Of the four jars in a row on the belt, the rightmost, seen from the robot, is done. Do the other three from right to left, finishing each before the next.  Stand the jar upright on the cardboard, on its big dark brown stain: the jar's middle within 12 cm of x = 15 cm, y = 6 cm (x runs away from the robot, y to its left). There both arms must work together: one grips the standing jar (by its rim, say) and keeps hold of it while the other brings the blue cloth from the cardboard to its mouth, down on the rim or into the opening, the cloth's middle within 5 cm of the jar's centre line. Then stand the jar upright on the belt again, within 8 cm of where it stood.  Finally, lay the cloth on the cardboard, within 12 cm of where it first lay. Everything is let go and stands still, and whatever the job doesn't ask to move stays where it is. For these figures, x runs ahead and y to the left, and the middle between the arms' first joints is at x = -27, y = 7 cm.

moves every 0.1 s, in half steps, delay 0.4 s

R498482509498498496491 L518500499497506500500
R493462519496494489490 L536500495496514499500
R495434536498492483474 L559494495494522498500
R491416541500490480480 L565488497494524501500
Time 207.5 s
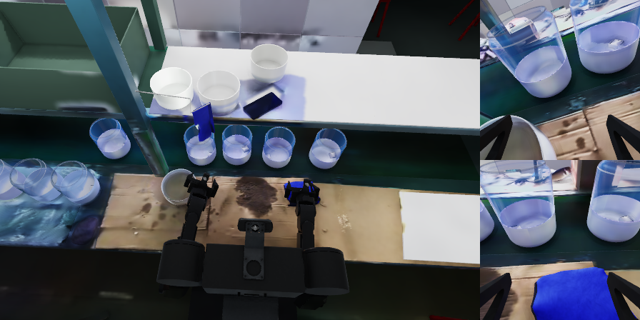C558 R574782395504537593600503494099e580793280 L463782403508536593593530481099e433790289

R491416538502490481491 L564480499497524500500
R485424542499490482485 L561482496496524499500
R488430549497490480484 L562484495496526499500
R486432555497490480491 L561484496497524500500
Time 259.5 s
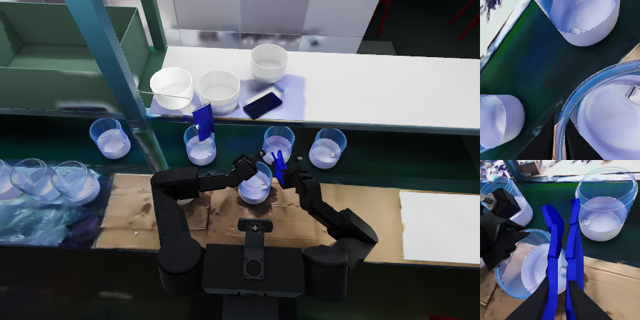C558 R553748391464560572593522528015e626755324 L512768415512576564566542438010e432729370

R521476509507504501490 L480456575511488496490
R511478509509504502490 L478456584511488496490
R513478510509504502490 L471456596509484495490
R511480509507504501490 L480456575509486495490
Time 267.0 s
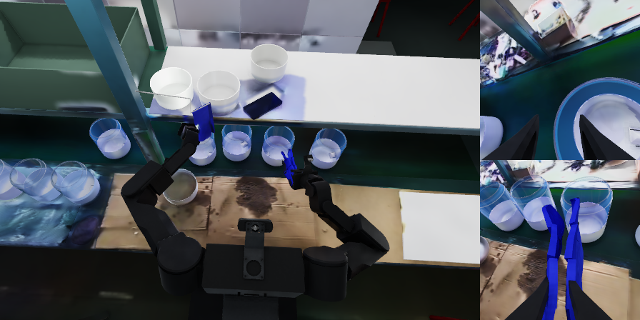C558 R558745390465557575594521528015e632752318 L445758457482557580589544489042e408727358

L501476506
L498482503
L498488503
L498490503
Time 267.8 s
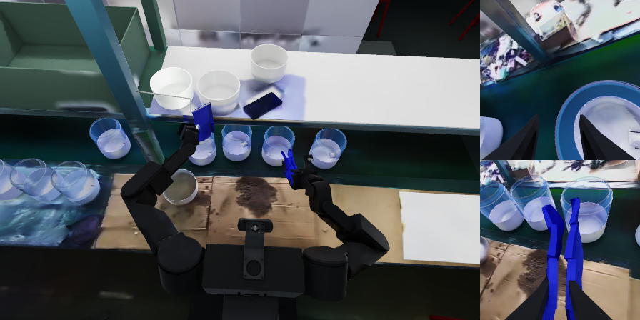C558 R558745390465557575594521528015e632752318 L445757457482556581590543489042e408727358

hold
hold
hold
L496512502494498501500
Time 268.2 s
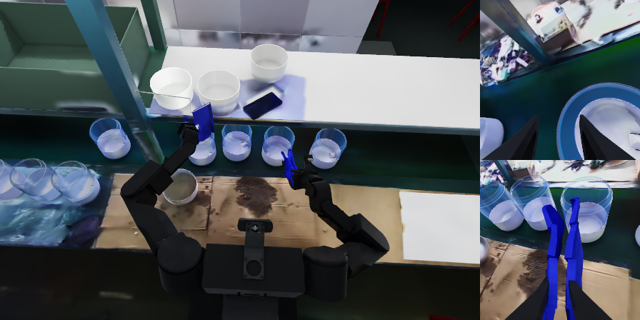C558 R558745390465557575594521528015e632752318 L445756458482556581590543490042e408726358

L489524504489494501500
L480544510479490501500
L475562516472486504500
L478562516475486503500
L480560513476488502500
L480550510483492502500
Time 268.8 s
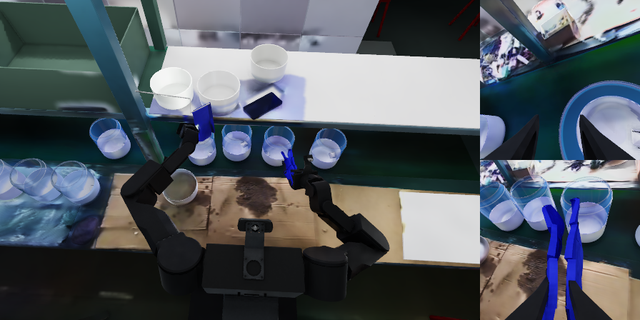C558 R558745390465557575594521528015e632752318 L443758458480561577590543490042e409726359

L480540510490494503500
L485538506494496501500
L489540504
L498534499494500501500
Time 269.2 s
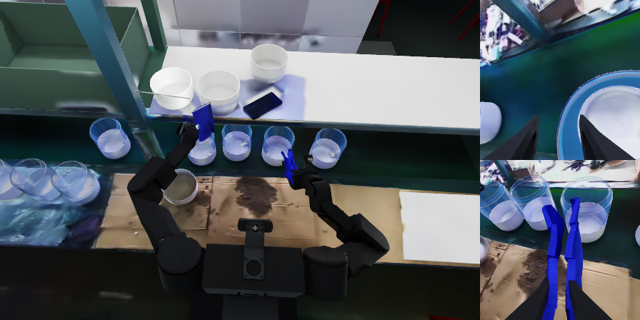C558 R558745390465557575594521528015e632752318 L439768461474570566590543490042e414726362

L502526494493500499500
L505522494494500501460
L504520495496500499460
L504520495496500499472
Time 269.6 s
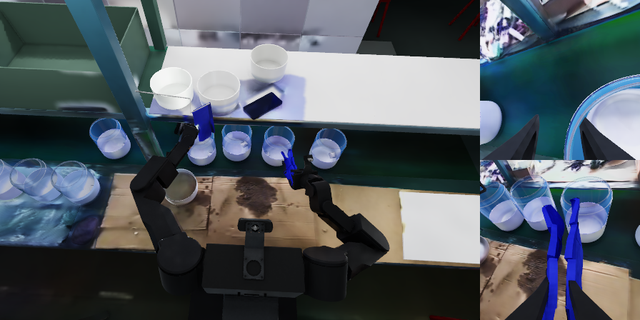C558 R558745390465557575594521528015e632752318 L436770463472570566589544491042e415726363

L501518496497498500492
L501520496496500499493
L502520494496500499493
L502518494497500500493
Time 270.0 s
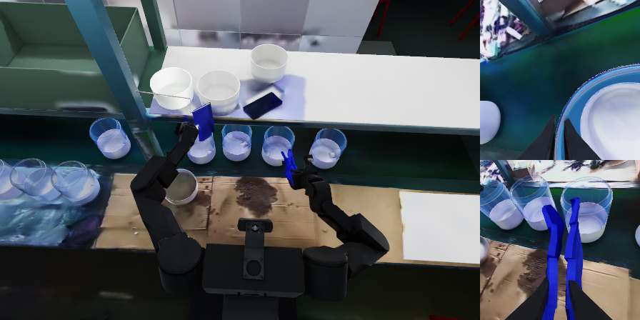C558 R558745390465557575594521528015e632752318 L437770463473571565590544490007e415726363

L504518495
L504518495
L503496492494500501493
L503474490493498502493
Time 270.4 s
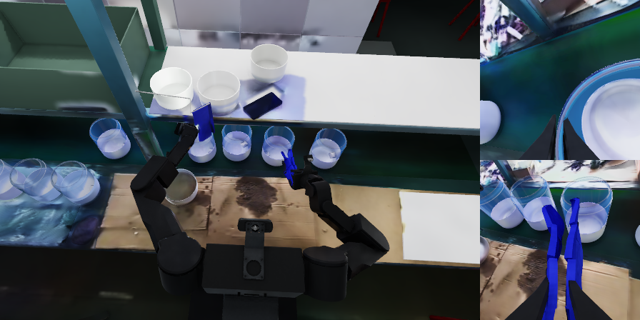C558 R558745390465557575594521528015e632752318 L437771463473571565590543491007e415726363

L515452474493504502493
L527436462497508500494
L538440454506516499494e460496474
L547448453510518497494e462506471
L554466443508520496494
L541482456506516499494
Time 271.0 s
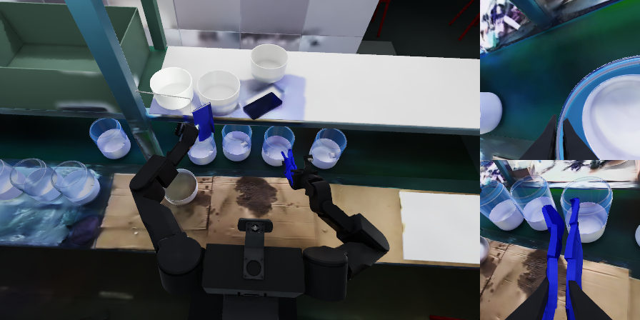C558 R558745390465557575594521528015e632752318 L439768455471576558589544486006e412725361

L541476461506514499494
L543472457507514501494
L555474449507518501494
L543482460506516499494
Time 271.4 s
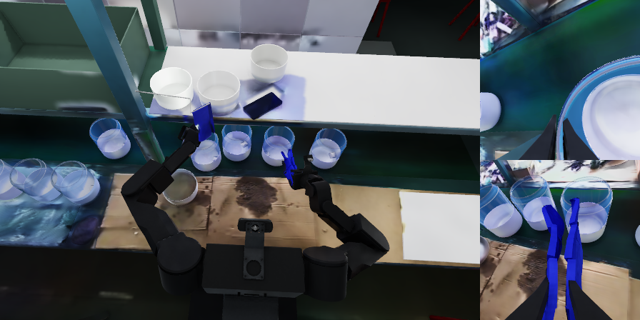C558 R558745390465557575594521528015e632752318 L446767446478576561588543478006e408726358

L547486463506516499494
L548480461506514499494
L561478454506516499494
L548478467506514499494
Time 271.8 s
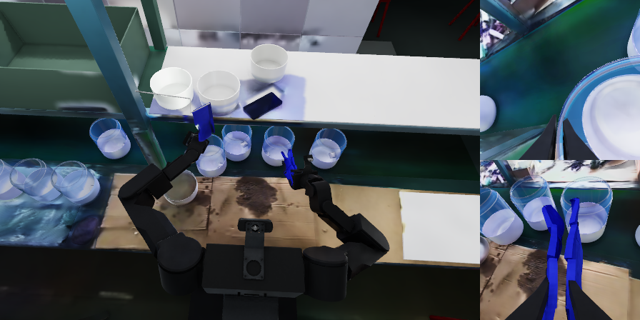C558 R558745390465557575594521528015e632752318 L456765438484575564585543471006e406728356

L553482468506514499494e505488509
L561482466506516499494e512486514
L579480460504522501494
L564466476507514498494
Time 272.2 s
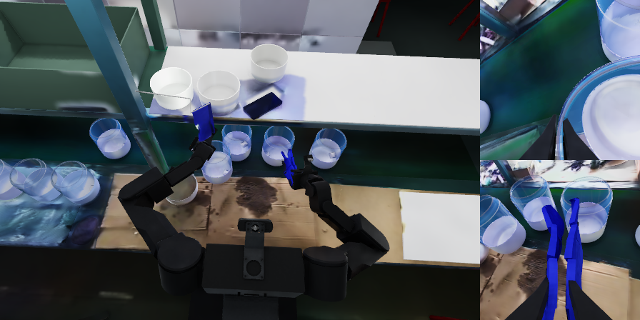C558 R558745390465557575594521528015e632752318 L463765431488575565583543465006e406729356

L566466480508514496494
L567468479508516496494
L579468473507518498494
L564470479507514498494e526478525
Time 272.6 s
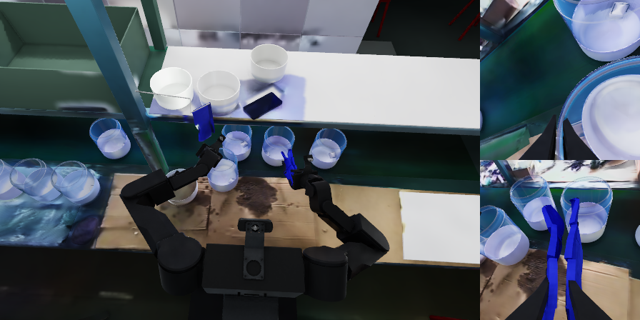C558 R558745390465557575594521528015e632752318 L473767424493576564580543458006e409729357

L565470485510514497494e529472528
L567466486508516499494
L580472481507518498494
L568470484507516498494
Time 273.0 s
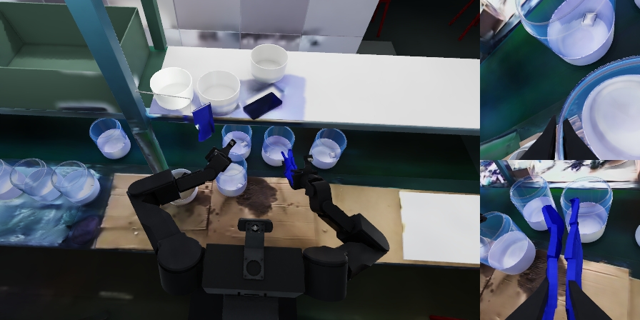C558 R558745390465557575594521528015e632752318 L485767419498576565577542452006e414730361

L563470488507514498494
L562468492507512498494e539472528
L559470495508512496494e539466528
L558470497507512498494
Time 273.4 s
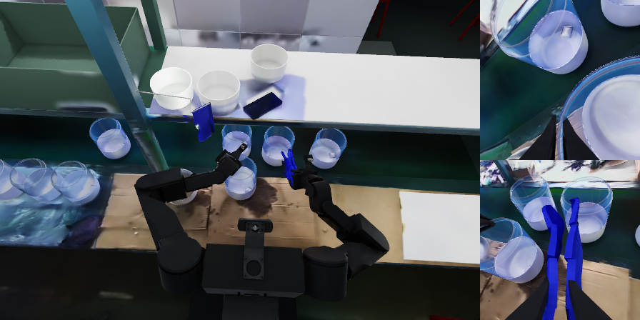C558 R558745390465557575594521528015e632752318 L497767415504576565572543445006e421728366

L541478499506508499494
L538480499504508498494
L532478504506506499494
L521476509506502499494e519464515
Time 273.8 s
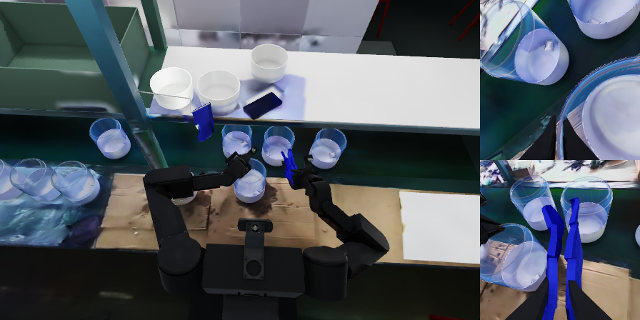C558 R558745390465557575594521528015e632752318 L507766413509575565569543441006e428727369

L513482510507502498494e515462514
L507484511507502501494
L505494506
L506496505
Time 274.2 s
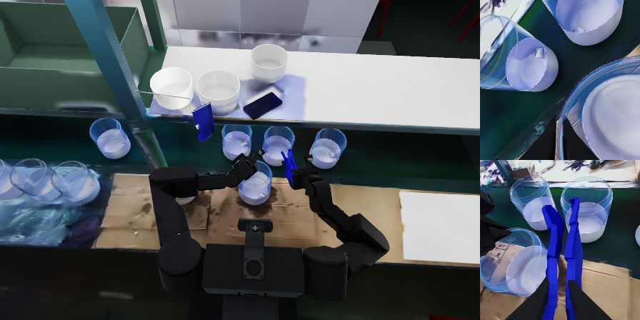C558 R558745390465557575594521528015e632752318 L513767411511576564567542438006e432726371

L509498505
L505498504
L503494502e502482504
L503492502e502482504
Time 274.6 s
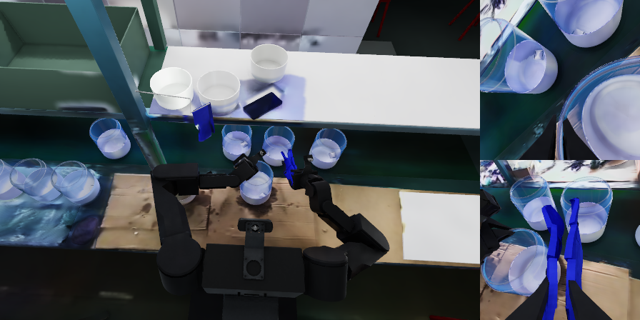C558 R558745390465557575594521528015e632752318 L514767412511575565566544439006e434723373

L503494500
L504492501
L503492500
L503494500
